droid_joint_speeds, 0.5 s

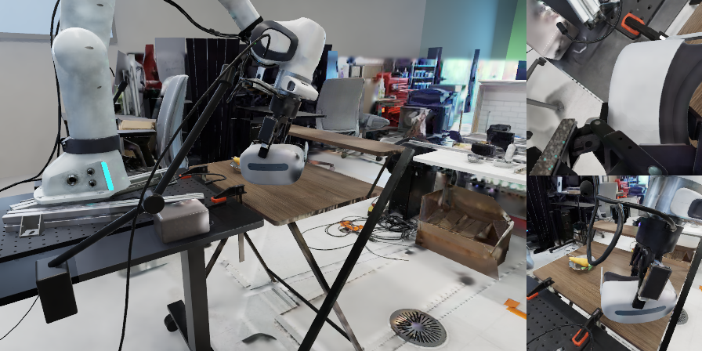R joints -5 15 -23 -129 2 123 23, 388 -217 157, -33 11 -94, 76 62 -20, 74. Camera -54 -945 370, 49 82 -30, 86 -51 0

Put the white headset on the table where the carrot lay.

[-0.06, 0.29, 0.07, 0.18, 0.12, 0.09, -0.05, 0.60]
